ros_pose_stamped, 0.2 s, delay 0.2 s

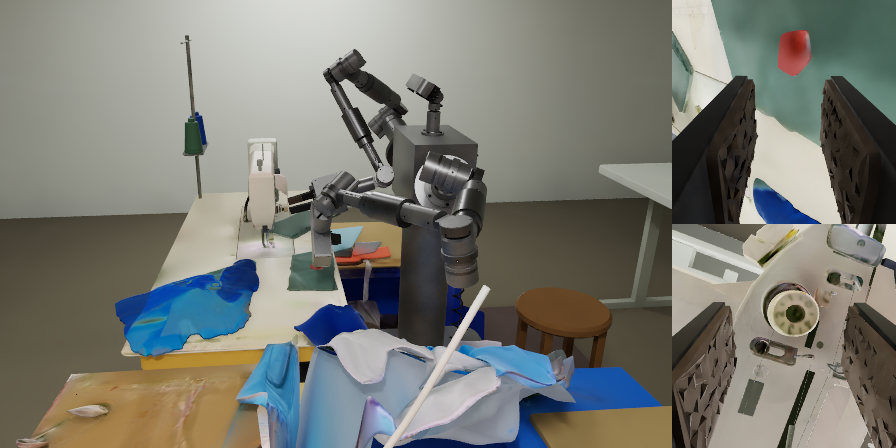R 376 -51 370, 97 0 -25, -9 94 -33, 38. L 319 240 336, 0 -74 -67, 1 67 -74, 22. Camera 429 1714 951, -10 -93 -34, -99 11 0
right_pose: {position: {x: 0.3758, y: -0.0509, z: 0.3702}, orientation: {x: -0.139, y: 0.778, z: -0.104, w: 0.603}}
right_gripper: {position: 0.0381}
left_pose: {position: {x: 0.3193, y: 0.2395, z: 0.3360}, orientation: {x: -0.003, y: -0.915, z: 0.404, w: 0.000}}
left_gripper: {position: 0.0223}

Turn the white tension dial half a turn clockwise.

right_pose: {position: {x: 0.3811, y: -0.0510, z: 0.3656}, orientation: {x: -0.133, y: 0.749, z: -0.110, w: 0.639}}
right_gripper: {position: 0.0374}
left_pose: {position: {x: 0.3194, y: 0.2395, z: 0.3361}, orientation: {x: -0.003, y: -0.914, z: 0.405, w: -0.001}}
left_gripper: {position: 0.0222}
